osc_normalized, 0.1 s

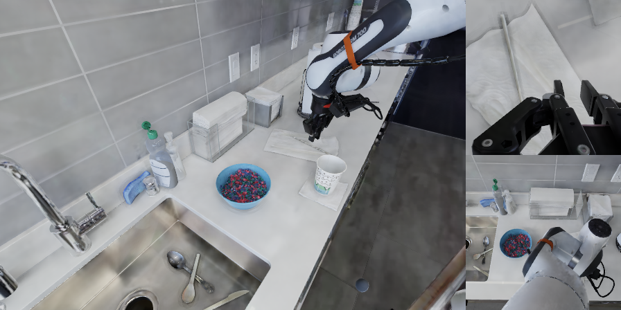R 583 -89 104, 2 1 -100, -1 100 1, 26. Camera 156 507 584, 67 -39 -63, -53 -85 -4

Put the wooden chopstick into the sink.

[0.027, -0.061, -0.030, -0.003, 0.001, 0.033, 0.41]
